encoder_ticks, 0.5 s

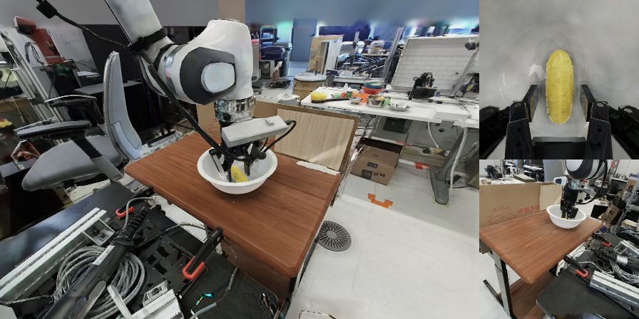R joints -3 24 -2 -133 2 157 -72, 517 -53 25, 0 0 -100, 90 -43 0, 52. Camera 191 -332 349, 65 54 -54, 62 -79 -4
2011,2321,2021,537,2068,3832,1233,52

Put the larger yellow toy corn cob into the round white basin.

2015,2192,2015,528,2058,3713,1240,88
